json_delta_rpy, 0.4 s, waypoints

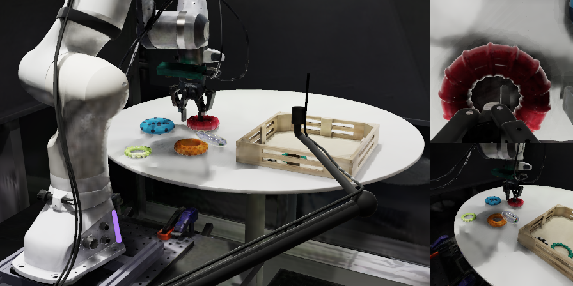R 604 83 20, -1 1 -100, -2 100 1, 51. Camera -813 -697 503, 85 42 -32, 45 -89 0

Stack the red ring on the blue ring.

{"arm": {"position": {"x": 0.8, "y": -1.0, "z": -3.7}, "rotation": {"roll": -0.8, "pitch": -0.3, "yaw": -1.3}}}
